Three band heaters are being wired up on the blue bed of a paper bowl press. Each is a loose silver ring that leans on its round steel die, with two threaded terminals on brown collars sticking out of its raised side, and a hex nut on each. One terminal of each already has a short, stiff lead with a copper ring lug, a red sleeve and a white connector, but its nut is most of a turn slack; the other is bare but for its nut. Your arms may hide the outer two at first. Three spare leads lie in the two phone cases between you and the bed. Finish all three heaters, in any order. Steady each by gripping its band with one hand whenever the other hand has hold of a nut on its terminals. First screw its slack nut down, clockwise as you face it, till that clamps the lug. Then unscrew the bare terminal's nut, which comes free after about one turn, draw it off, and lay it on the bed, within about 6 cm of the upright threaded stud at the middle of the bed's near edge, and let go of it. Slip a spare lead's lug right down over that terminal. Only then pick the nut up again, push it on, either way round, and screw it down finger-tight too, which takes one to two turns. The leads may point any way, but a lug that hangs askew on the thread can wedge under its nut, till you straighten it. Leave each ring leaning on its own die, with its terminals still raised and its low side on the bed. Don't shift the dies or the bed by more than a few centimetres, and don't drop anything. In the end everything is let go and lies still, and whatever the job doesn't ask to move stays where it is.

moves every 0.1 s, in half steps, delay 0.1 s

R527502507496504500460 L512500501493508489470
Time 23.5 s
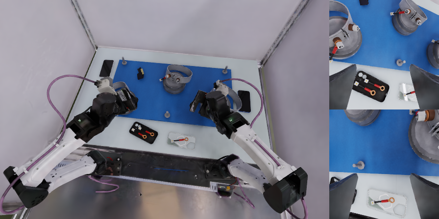C562 R545686352487561578592536487089 L461669352521544587592460498089

R554506514492506501460 L524500501485518478470
R579508519490506501465 L548500500482522470478
R589508520492504499491 L568496500482526468500
R577506517494496499495 L586488498484528468500
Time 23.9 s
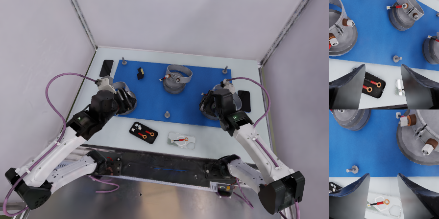C562 R557688355493564576590536478043 L464672352530550581588453497059

R571508518494492499500 L597478504486526465500
R571508520496490500500 L604468512490522465500
R573506523498490500500 L613462515492520463500
R574500525500490500500 L613464519494518464500
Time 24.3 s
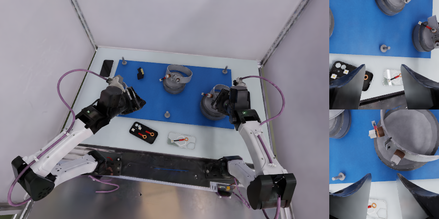C562 R571692357496569572589535472042 L477676352544556570582444494059

R572496532502488500500 L612466523494516464500
R573490538506488499500 L610466525494516466500
R575484541508488499500 L610466529494514466500
R576484545510490499500 L610468531494514466500
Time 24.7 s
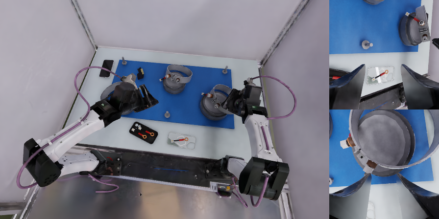C562 R584697358496574567588534468042 L491679354554557562576435494059

R578484547510490497500 L608470531494514468500
R580488549508492497500 L608472531494514468500
R582494549507492495500 L607474534494514468500
R582498549505494495500 L607474534494516468500
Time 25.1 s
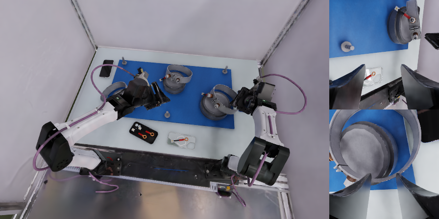C562 R597700362496576565587534465042 L505682358562557553570428496059

R578508545503494496500 L607478534494516470500
R574514546502496496500 L607480534494516470500
R572520546500498496500 L607482534494516470500
R551522542499498494500 L603484534492516471500
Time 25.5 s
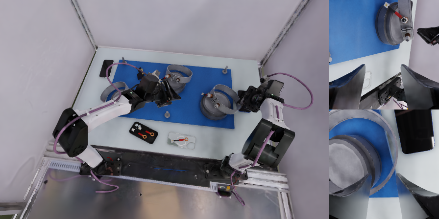C562 R607706366496580560586533462042 L519687363570556545564423498059

R535522540499500494500 L601486536491516473500
R520524536499500492500 L601488536491516473500
R516518534503502492500 L597490539489518473500
R514512533507502491500 L595496539487518473500
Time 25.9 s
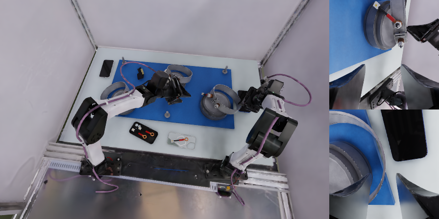C562 R610714368496583555586531460042 L534692369577554535557418502059

R510508531509500493500 L591498537487518473500
R507510527509502495500 L585498534485518474500
R502518520506502497500 L576496529485518476500
R499520512 L566492526485518478500
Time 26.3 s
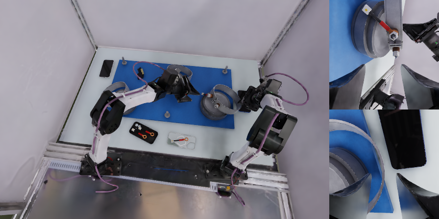C562 R611715371498582557587530461042 L544698374582551525551414506059

R499514512 L555486524487516479500
R501508512 L538484518492514483500
R501506512 L528486515490514485500
R501508510 L522488512490512487500
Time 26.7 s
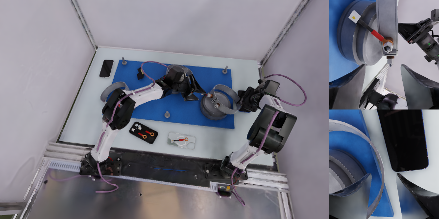C562 R610717371498582558587530461042 L552699376587547517546411508059

R501510508 L518488514490512487500
R501510508 L516492512491512489500
R499508508 L514492512491512491500
R499506508 L516492512491512491500
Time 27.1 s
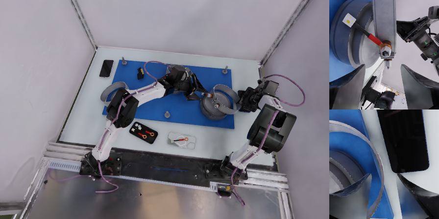C562 R610718372498582558587530461042 L555700377590544510543410510059

R499506508 L513492510491512491500
R501506508 L507490507493510493500
R501506506 L501490506495506495500
R501504506 L499486506497504494500
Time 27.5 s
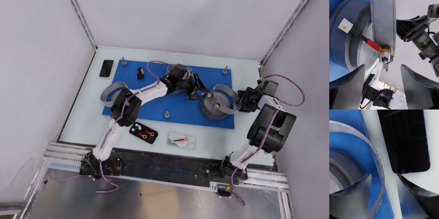C562 R610718372498581558587530461042 L557701377590543505542410512059

R501504506 L499482508499502494500
R501502506 L499482508
R500502504 L497484510
L499486510
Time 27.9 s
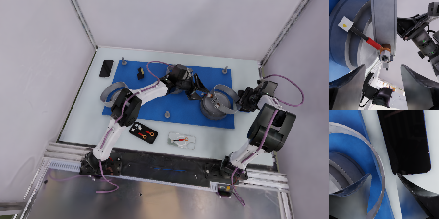C562 R610719372499581558587530460042 L557700377591542504541410512059

L499488508
L500496504
hold
L502502498
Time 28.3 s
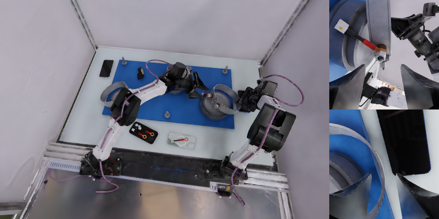C562 R610719373499581559587530460042 L556699379591540504540409512059

hold
hold
hold
R500500500500500500460 L511504495
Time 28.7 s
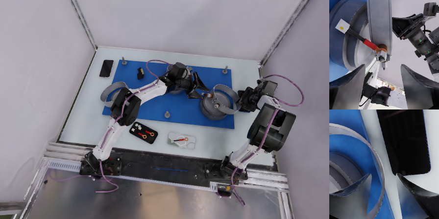C562 R610719373499581559587530460042 L556699379591540504540409512059

R500500500500500500460 L517506490
R500500498500500500472 L521508487
L523508489
L525506489
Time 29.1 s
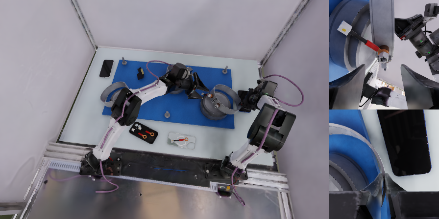C562 R610719373499581559587530460005 L558701378591540503540409513059

L527504491504500502500
L522502495
L518504500
L516508500
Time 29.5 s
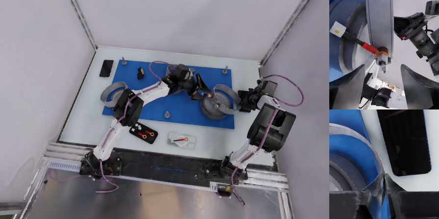C562 R610719373499581559587530460005 L560700377592539503539409511059

L512510501
L510512499500496504500
L506510497501496506500
L506508497500496504500
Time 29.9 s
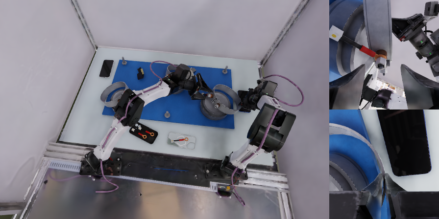C562 R610719373499581559587530460005 L561701378592539503539408511059

L506508497
L505508495
L503508496
L502506496
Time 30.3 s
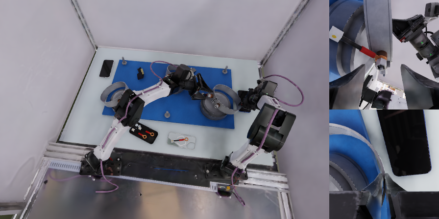C562 R610719373499581559587530460005 L562701377592540504539409511059

L498506498
L496506500
L496504500
L496504498
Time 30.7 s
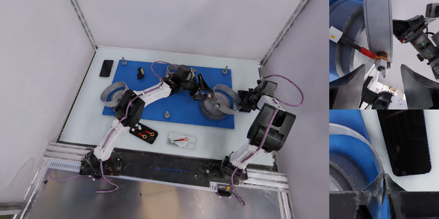C562 R610719373499581559587530460005 L562701377591540505539409510059

L496504498
L498504498
hold
L500496498
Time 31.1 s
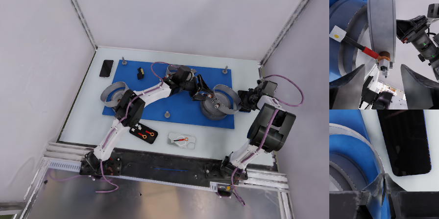C562 R610719373499581559587530460005 L562702377591541505540409511059

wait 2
L500496500
L500494500
L500496500
L498494502500500500460
L497494506500500500460
L497494506500500500460
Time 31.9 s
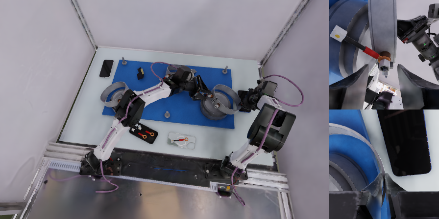C562 R610719373499581559587530460005 L562702377591541505540409512020

L499494506500500500480
L497498504500500502484
L497498504500500502484
L500498502514506502484
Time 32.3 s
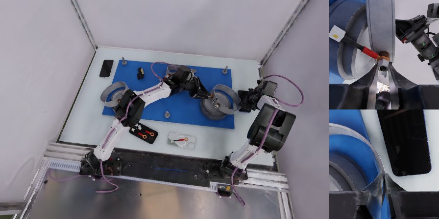C562 R610719373499581559587530460005 L562702377591541505540409511017

L504498498531514502490
L504498498571530506490
L506498499606546507490
L504498502632556508490
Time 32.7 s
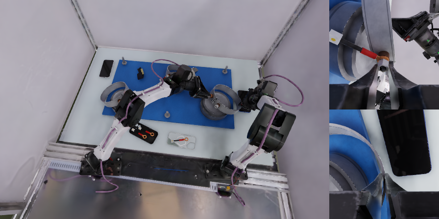C562 R610719373499581559587530460005 L562702377591542505542410488017

L502498504646562509490
L500498504652566508490
L500498502656566509490
L500498502660566509490
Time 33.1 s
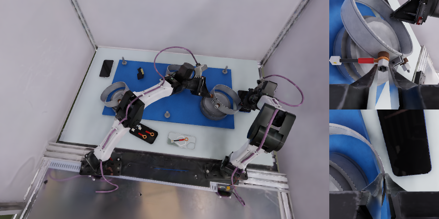C562 R610719373499581559587530460005 L563701376591540504530439426017

L500498502662566511490
L498498504664566510490
L498500504664568510490
L498498504666566510490
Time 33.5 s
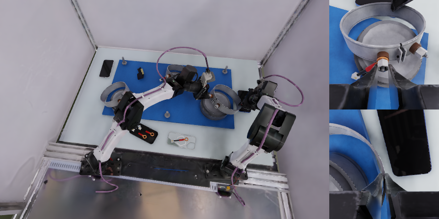C562 R610719373499581559587530460005 L563702376592540504502506400016

L498498504662566511490
L499498506662564511490
L499498506660564511490
L499496506660562509490
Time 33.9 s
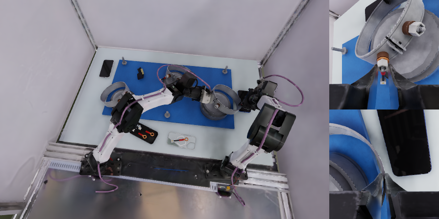C562 R610719373499581559587530460005 L563702375592540503472570435016

L498496504658562509490
L498498498630550507490
L499498492599538506490
L499500490569526504490
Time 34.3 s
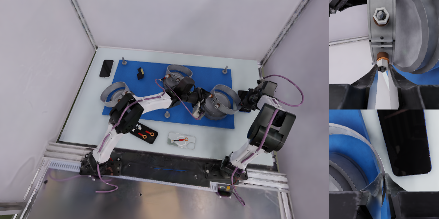C562 R610719373499581559587530460005 L563703375592540503460592497016

L497498492545514503490
L497498494527508503490
L497498494514504502490
L497498492508502503490
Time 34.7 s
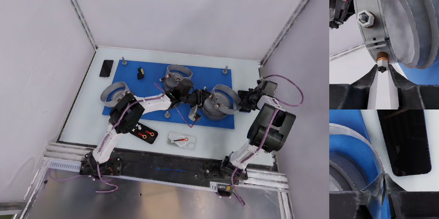C562 R610719373499581559587530460005 L562703375592539504460591514016

L497498494506500503490
L497498494
L497498494
L497498494
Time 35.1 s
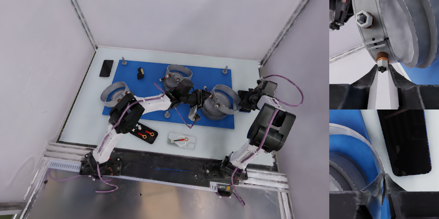C562 R610719373498581559587530461005 L562703375592540505460590517016

L498498496
hold
hold
hold
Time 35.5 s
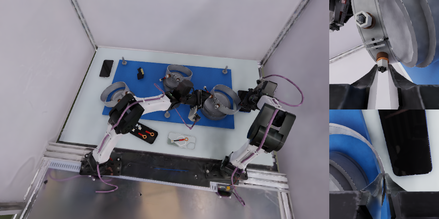C562 R610719373498581559587530461005 L562703375591540506459590517016

hold
L500498498498502500540
L502500498498502500540
L498498502498500498539
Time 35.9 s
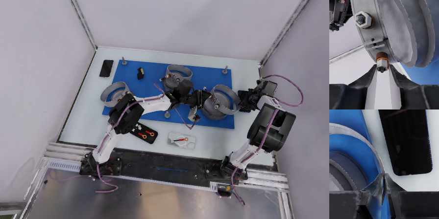C562 R610719372498581559587531461005 L562704374590543505457589516054

L497488508502500496506
L491484509495496495500
L487478508487494493500
L482470504475488491500
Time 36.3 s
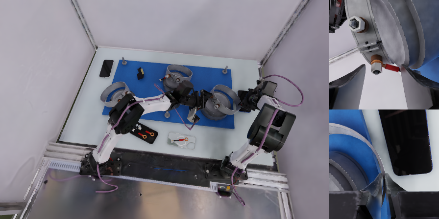C562 R610719372498581559587531461005 L561706373590544504456588514058

L479462507462482488500
L485464510426466487500
L491470513393452485500
L498478514367440484500
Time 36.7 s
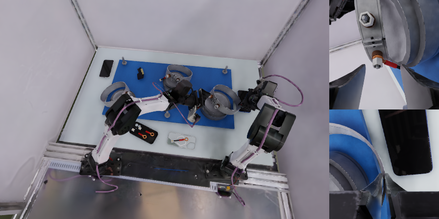C562 R610719372498581559587531461005 L558704372590544505457589486058

L502474518355434483500
L504472518349432482500
L502484518345430482500
L500504514339432485500
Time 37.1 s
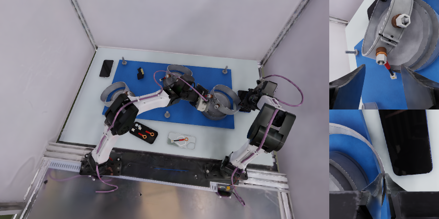C562 R610719372498581559587531461005 L558697373591541506478562424058

L499524512335432488500
L501536510332434490500
L501538508332434490500
L503530508333434488500
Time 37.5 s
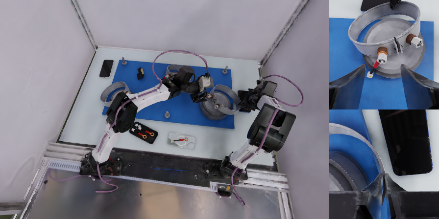C562 R610719372498581559587531461005 L558697374591541507510494401058

L505520507335434488500
L507512509337434485500
L509508511339434485500
L507508521367446486500
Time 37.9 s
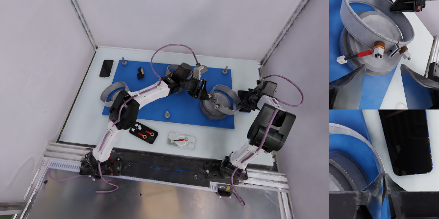C562 R610719372498581559587531461005 L557698373590543506538430439058

L506510532396456486500
L508510531418466488500
L512508529432470488500
L519506524446476488500
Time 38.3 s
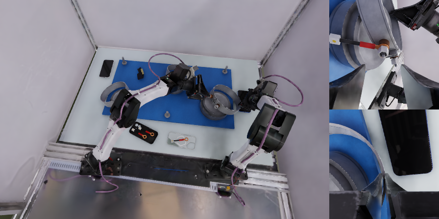C562 R610719372498581559587531461005 L557700374589545505545412487058

L524506519456482487500
L526510519464486488500
L528510517475490489500
L528508517484494488500
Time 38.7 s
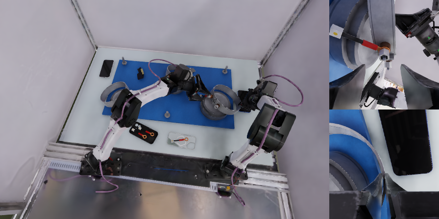C562 R610719372498581559587531461005 L558701375589546504545411509058

L528506517493496489500
L526504519499498488500
L522506517501500490500
L520506516503502490500
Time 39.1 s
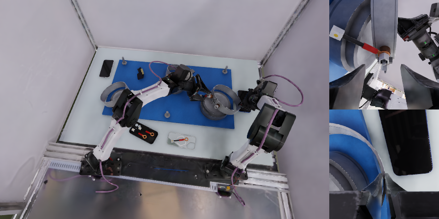C562 R610719372498581559587531461005 L560701376589545505544411514058

L518506516503502492500
L516506514503502492500
L516508514503502492500
L511510509501502494500
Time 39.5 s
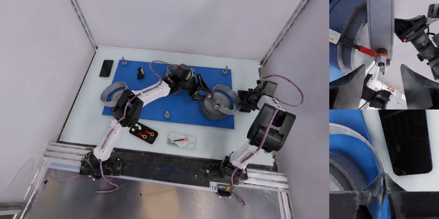C562 R610719372498581559587531461005 L561701377590543505542410513058

L507506507
L502496504
L502488504
L502486502
